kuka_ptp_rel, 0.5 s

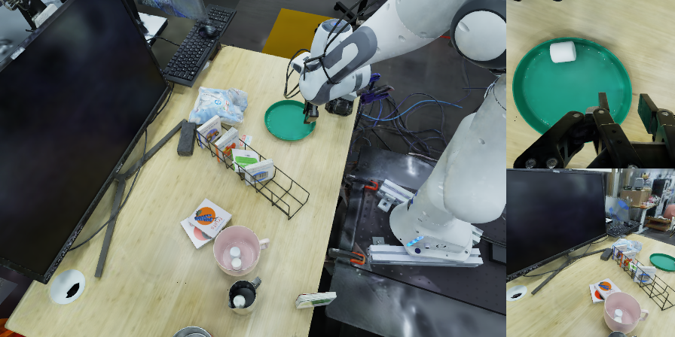R joints -6 6 -25 -149 14 158 -62, 382 -245 114, 6 0 -100, -29 96 -2, 36. Camera 319 494 972, 17 -49 -85, -95 -32 0

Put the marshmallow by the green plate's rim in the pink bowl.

PTP_REL {A1 -3.56, A2 4.32, A3 0.80, A4 4.03, A5 1.88, A6 -1.34, A7 -6.86}
GRIP(36.5)
